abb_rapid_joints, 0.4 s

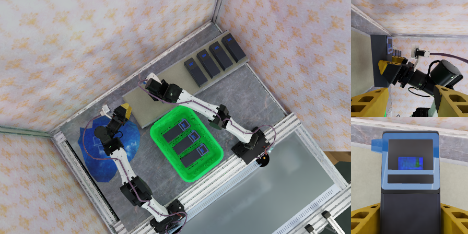R joints 24 143 145 -66 11 18, 544 -102 130, 47 1 -88, 3 -100 0, 55. L joints -4 132 100 26 67 -86, 549 74 219, 26 -96 -5, 3 -4 100, 51. Camera 241 35 1424, 10 -9 -99, -66 -75 0
T_ROB_R: MoveAbsJ [23.9,142.8,145.2,-65.6,10.7,18.5], vmax, fine, tool0;
T_ROB_R: g_MoveTo 54.8;
T_ROB_L: MoveAbsJ [-4.3,131.9,100.3,26.3,67.0,-86.1], vmax, fine, tool0;
T_ROB_L: g_MoveTo 51.3;

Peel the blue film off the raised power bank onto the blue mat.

T_ROB_R: MoveAbsJ [22.4,131.2,135.9,-67.2,5.6,8.7], vmax, fine, tool0;
T_ROB_R: g_MoveTo 13.3;
T_ROB_L: MoveAbsJ [-8.7,132.8,101.7,26.6,62.5,-87.0], vmax, fine, tool0;
T_ROB_L: g_MoveTo 51.6;
